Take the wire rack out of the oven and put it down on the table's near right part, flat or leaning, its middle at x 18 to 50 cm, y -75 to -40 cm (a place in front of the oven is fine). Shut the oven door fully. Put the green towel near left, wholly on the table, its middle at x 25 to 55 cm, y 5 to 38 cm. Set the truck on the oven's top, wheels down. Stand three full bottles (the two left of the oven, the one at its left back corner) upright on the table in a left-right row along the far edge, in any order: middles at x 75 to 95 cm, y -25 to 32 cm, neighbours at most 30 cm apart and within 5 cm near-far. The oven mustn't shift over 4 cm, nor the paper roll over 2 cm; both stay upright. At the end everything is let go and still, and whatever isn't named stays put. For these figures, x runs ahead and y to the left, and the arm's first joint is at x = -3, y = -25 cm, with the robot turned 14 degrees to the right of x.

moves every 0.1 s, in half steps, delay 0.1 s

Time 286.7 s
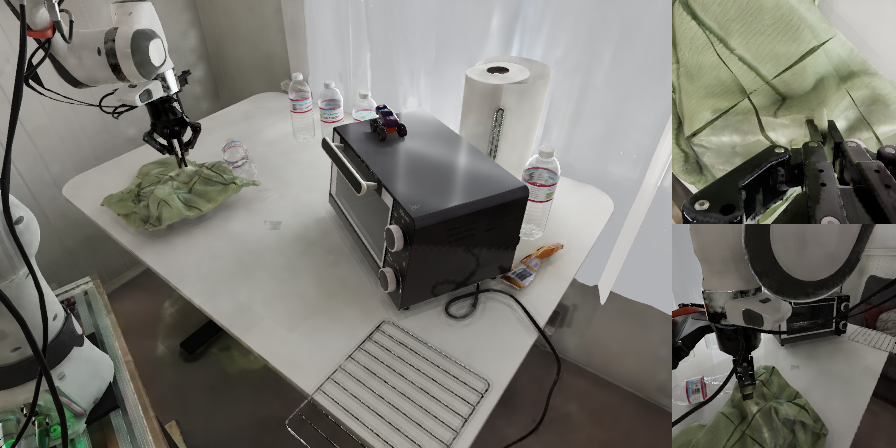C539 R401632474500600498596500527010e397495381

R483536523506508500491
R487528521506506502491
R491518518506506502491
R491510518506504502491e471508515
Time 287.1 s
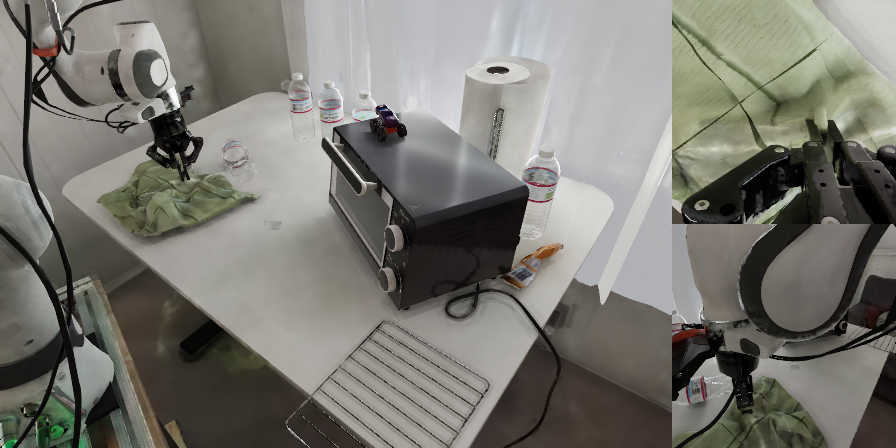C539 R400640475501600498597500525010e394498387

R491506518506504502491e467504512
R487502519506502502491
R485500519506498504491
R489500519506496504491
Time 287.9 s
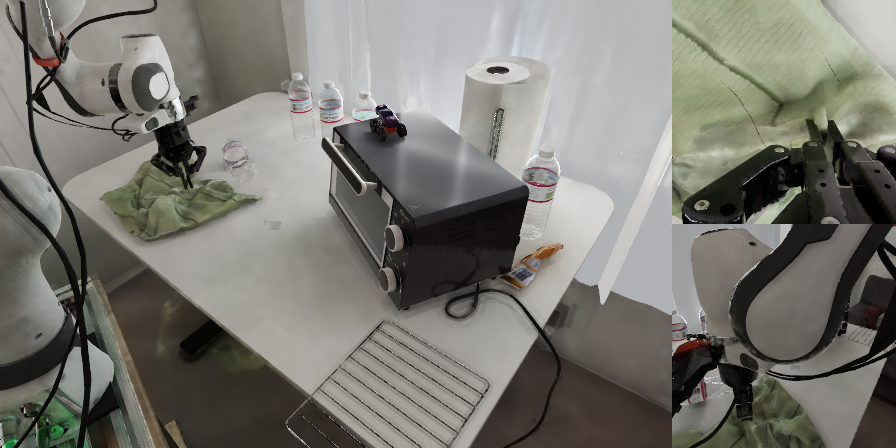C539 R400646475501600498598499521010e389501391

R489494515504496502491
R491494514504496504491
R491494514504496504491
R491494512504498504491
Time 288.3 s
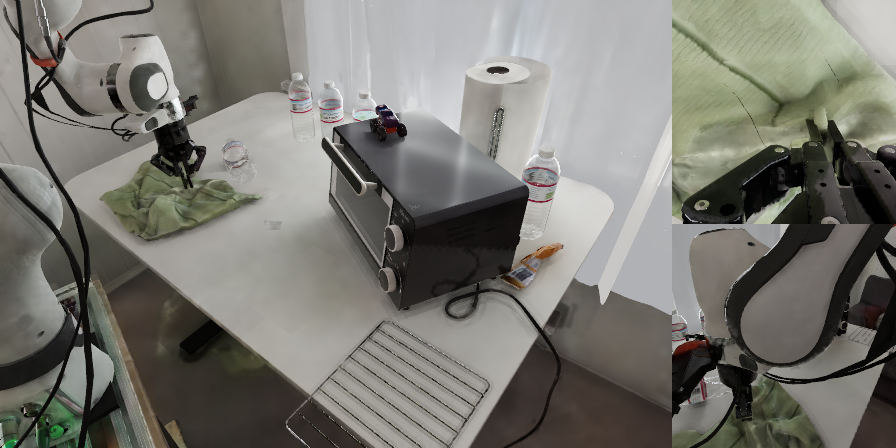C539 R399645476501600498598499522010e387501392

R493494510
R494496506
R498496504
hold
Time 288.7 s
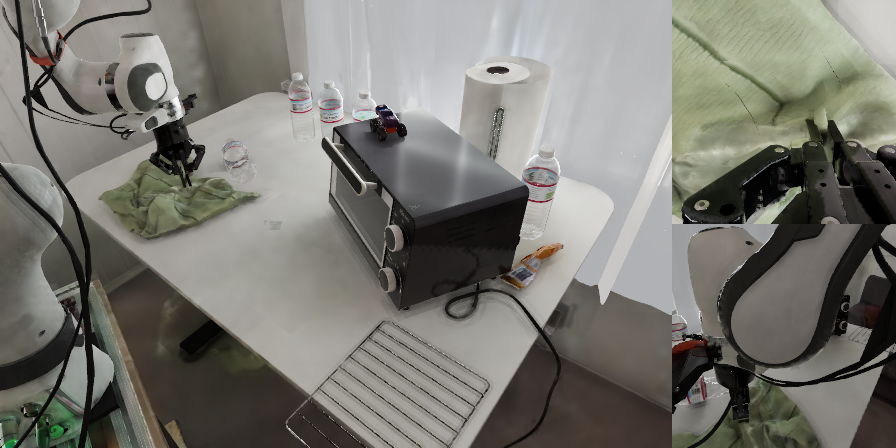C539 R398645477500600500597500523010e386501392

hold
hold
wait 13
R500498498500500500540
R500498498500500500540
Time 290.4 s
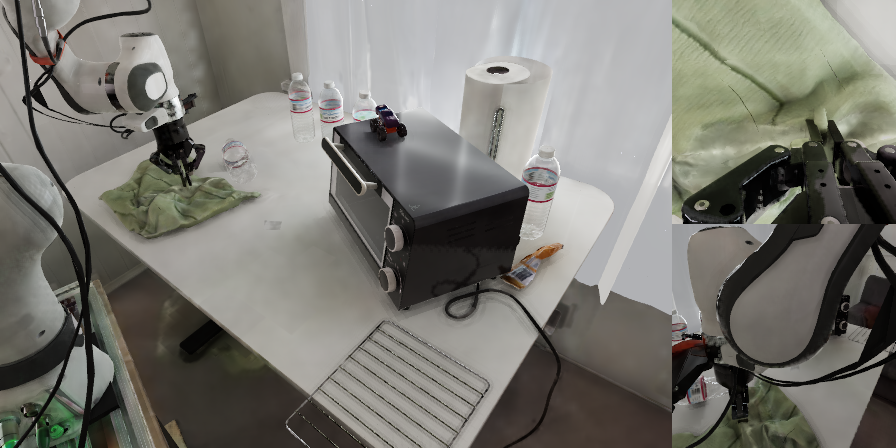C539 R398645478500600500597500522010e386501392

R500498498500500500540
R498498498500500500533
R498498498500498500523
R498498498500498500514
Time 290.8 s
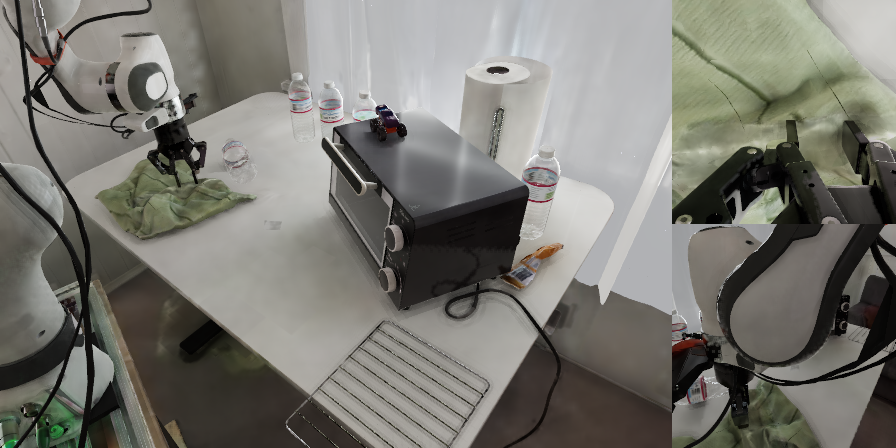C539 R399645478500600500598500522047e386501392

R498500496500498500505
R498502496
R498502496
R498502496
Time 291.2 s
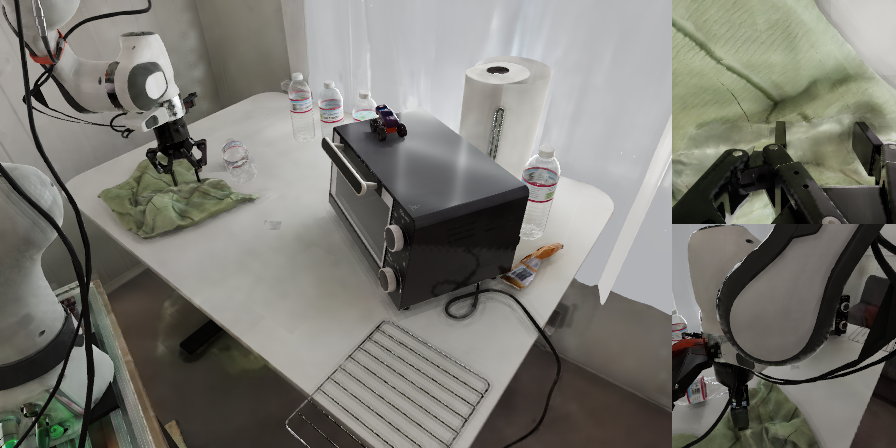C539 R399645478500600500597500522052e386501392

R498500496
hold
hold
hold
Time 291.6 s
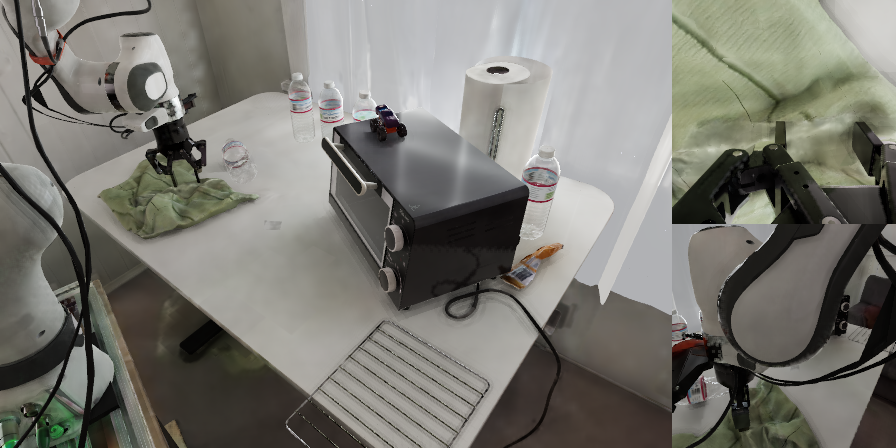C539 R398645477500600500597500523052e386501392

R500476500
R500454500
R502416492
R503384480
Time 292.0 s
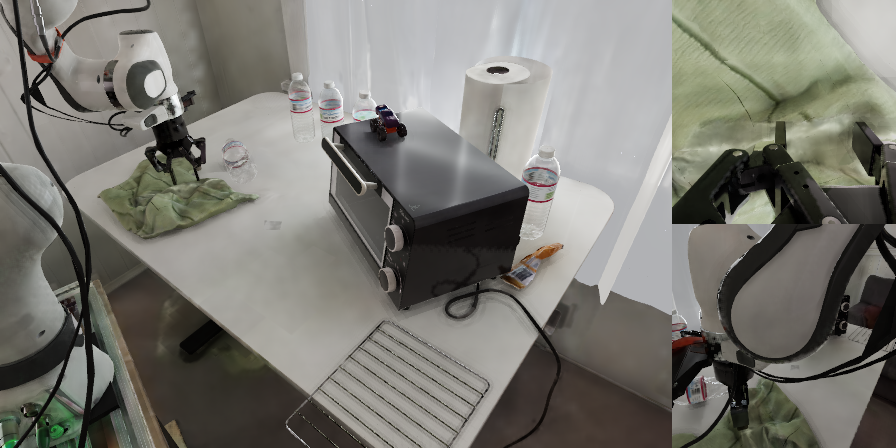C539 R398641478500600502597500524052e387499388

R506362460e501440392
R511352443496504498500e508438375
R509356431496506498500
R504366428496506500500
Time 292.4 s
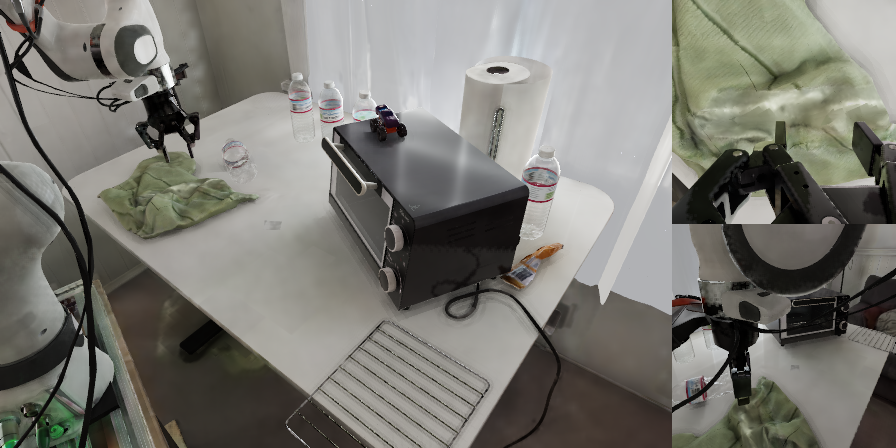C539 R400622475500600502597500525052e388492375

R503392436496506500500
R501414448496506500500
R500450464496506498500
R499476476496506498500
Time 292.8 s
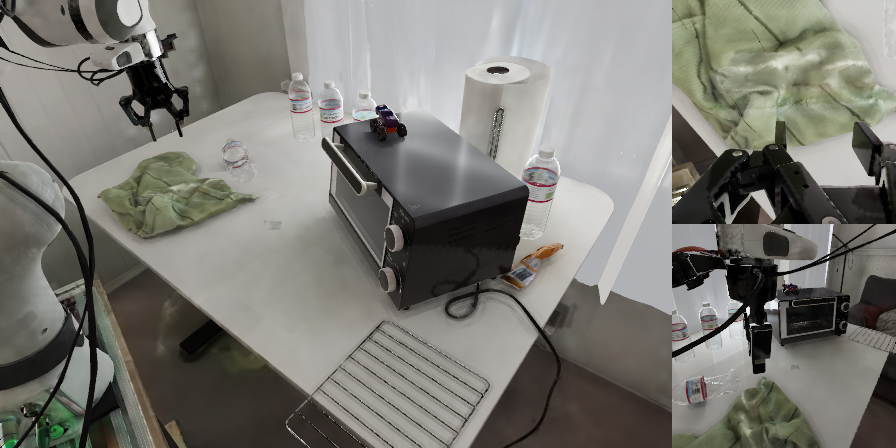C539 R400608468499600502597500525052e390487362

R499494486496506498500
R500500490496506498500
R500500494496508498500
R502498498496508496500
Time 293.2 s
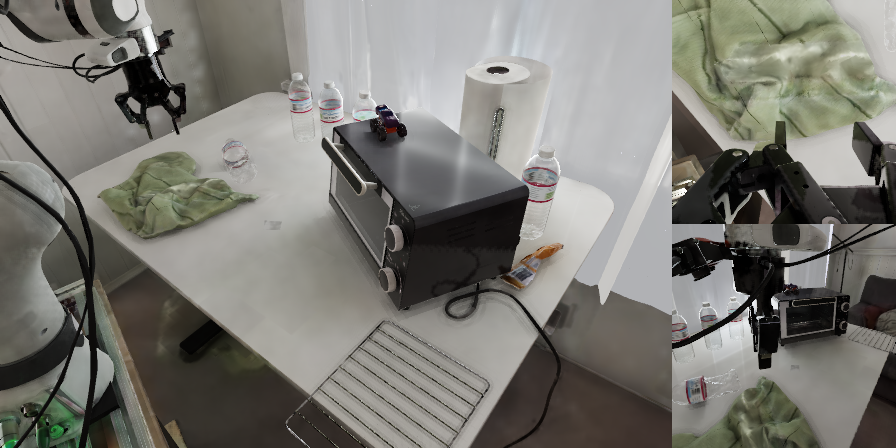C539 R400606466499600502597501525052e391486359

R502496498496506498500
R502496500
R502494504
R502494504
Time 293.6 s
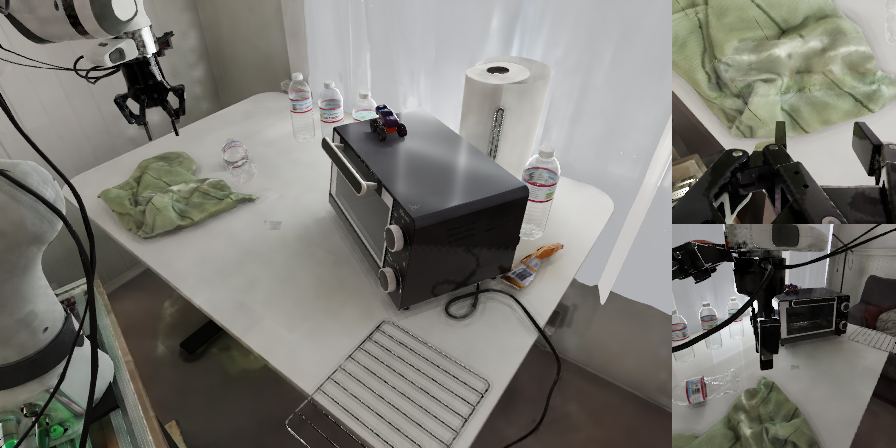C539 R400607465500600500597500523052e391486359

R502496504
hold
hold
hold
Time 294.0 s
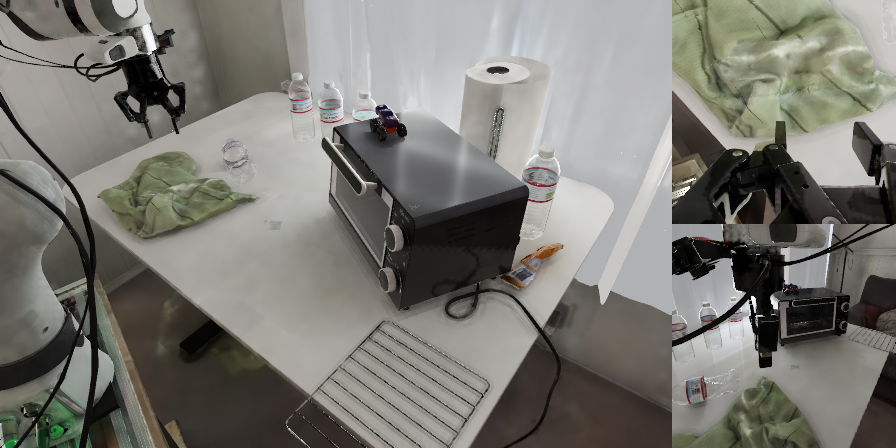C539 R400606466500600500597500522052e391486359

hold
hold
hold
hold
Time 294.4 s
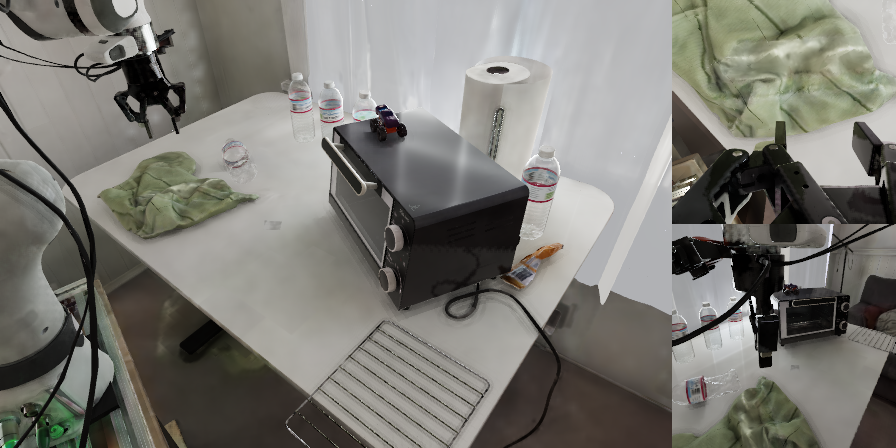C539 R400606466500600500597500522052e391486359

hold
hold
hold
hold
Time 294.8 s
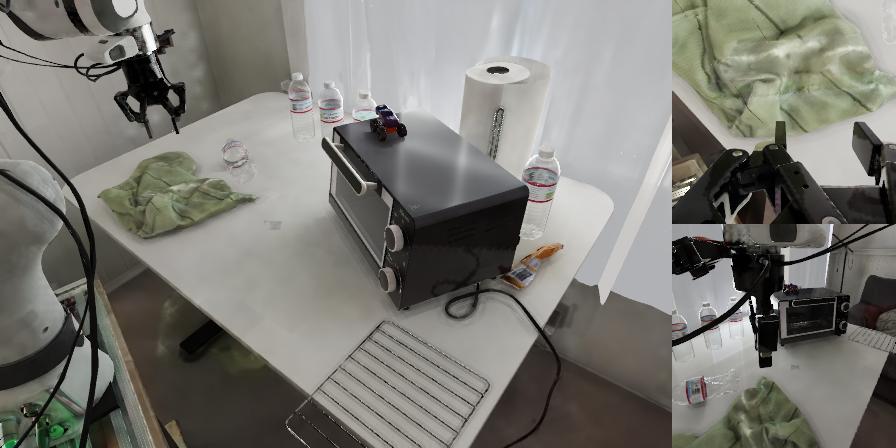C539 R400606466500600500597500522052e391486359

hold
hold
hold
hold
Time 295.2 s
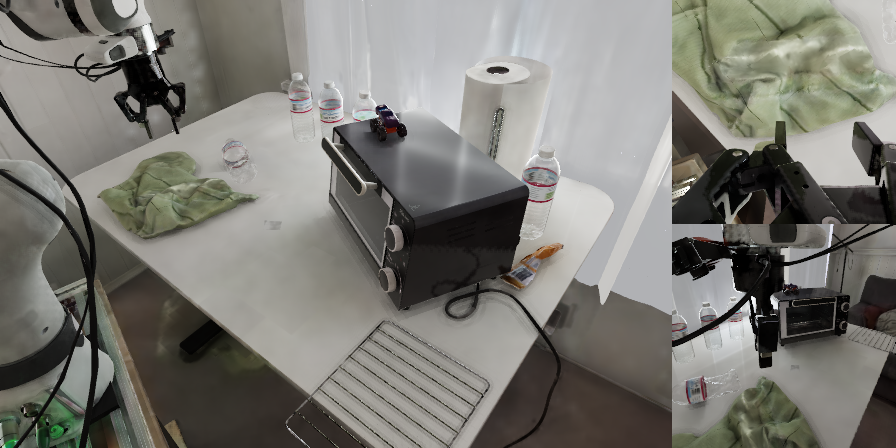C539 R400606466500600500597500522052e391486359

done
